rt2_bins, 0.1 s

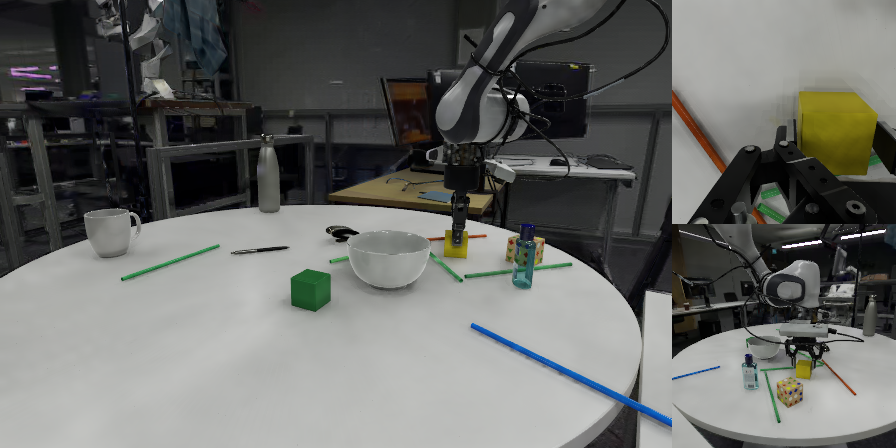R 514 -283 37, 0 1 -100, -38 93 1, 62. Camera 189 597 303, 58 -77 -25, -80 -60 0

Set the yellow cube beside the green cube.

0 128 128 129 128 129 128 195
